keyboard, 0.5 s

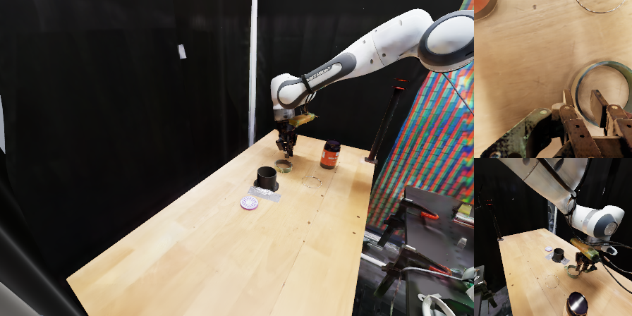R 240 439 783, 19 96 -21, -75 0 -66, 24. Camera 498, 0 50 86, 100 0 0

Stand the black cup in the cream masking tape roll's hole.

> d71 r67 s3 i5 q4 j5 z44
